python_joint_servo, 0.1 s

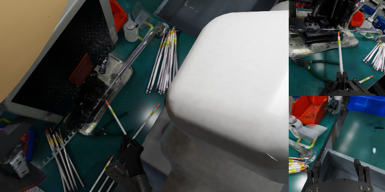R joints -53 23 57 -118 23 22 59, 267 -433 159, 77 31 -56, 39 -92 3, 72. L joints 78 17 -12 -133 -27 -1 -34, 178 150 86, 73 -58 -37, -44 -81 40, 5. Camera 126 115 871, 10 -15 -98, -84 -54 0
right.servo_j([-0.928, 0.401, 1.000, -2.058, 0.407, 0.390, 1.022])
right.gripper.move(0.072)
left.servo_j([1.356, 0.295, -0.213, -2.325, -0.480, -0.017, -0.590])
left.gripper.move(0.005)

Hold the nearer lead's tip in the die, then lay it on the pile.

left.servo_j([1.366, 0.277, -0.205, -2.335, -0.490, -0.015, -0.583])
left.gripper.move(0.000)
